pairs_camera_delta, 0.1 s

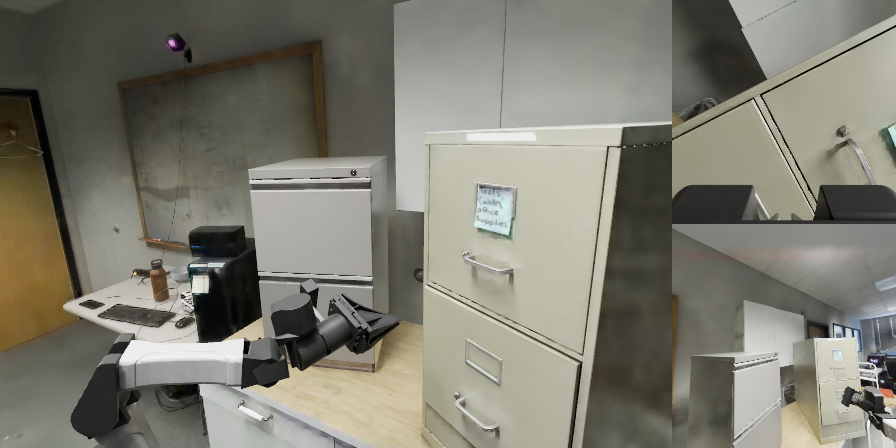R 109 187 718, 79 -31 52, 11 -77 -63, 9. Camera 779, -5 -97 -23

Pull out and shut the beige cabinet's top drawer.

position x=+1 y=-44 z=-69 rotation rx=+6.2 ry=+6.6 rz=-1.8 grip=+1
